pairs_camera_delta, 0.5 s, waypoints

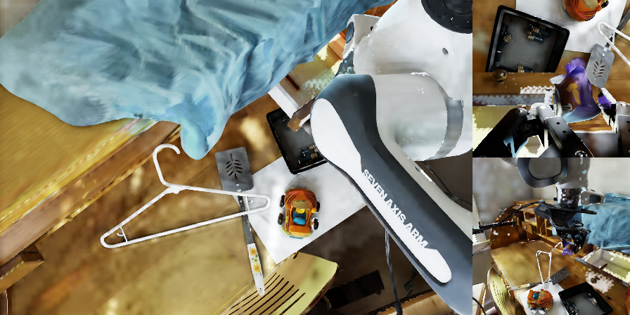R 155 -72 700, -16 22 96, -74 62 -26, 45. Camera 968, 0 -23 -97

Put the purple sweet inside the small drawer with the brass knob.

position x=+14 y=-120 z=+69 rotation rx=+20.6 ry=-8.4 rz=+5.8 grip=-40
